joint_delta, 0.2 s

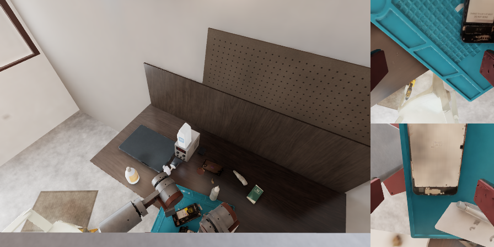R joints 92 -98 -124 -81 -5 87 -35, 159 -76 59, -1 0 -100, 94 -34 -1, 84. L joints -87 -108 141 -79 14 90 15, 319 81 73, 2 0 -100, -92 -38 -1, 84. Torso joints 364. Base. Camera 62 -1 981, 64 -1 -76, 0 -100 1

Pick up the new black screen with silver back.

B499501500
